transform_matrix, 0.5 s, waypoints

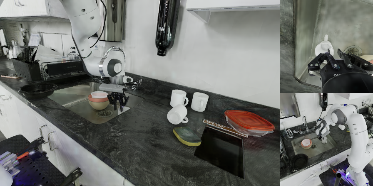R 595 39 87, 1 -7 -100, -24 97 -7, 36. Camera 14 -457 493, 80 48 -36, 54 -84 8
matrix: -0.970 -0.245 0.010 0.595 -0.245 0.967 -0.068 0.039 0.007 -0.068 -0.998 0.087; gripper: 0.036

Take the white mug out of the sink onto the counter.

matrix: -0.971 -0.237 0.013 0.597 -0.238 0.968 -0.078 0.037 0.006 -0.079 -0.997 0.079; gripper: 0.000
